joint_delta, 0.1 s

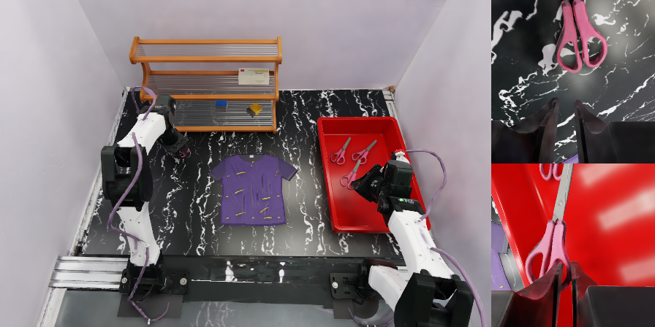R joints -8 59 31 -14 -9 30, 291 -304 101, 75 5 -66, -35 -82 -45, 9. L joints -1 119 93 -52 -4 -49, 425 285 52, 23 7 -97, 73 -67 13, 17. Camera -142 32 947, 51 2 -86, 2 -100 -1

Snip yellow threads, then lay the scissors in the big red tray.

R470547423651459464491 L513516523520476488501
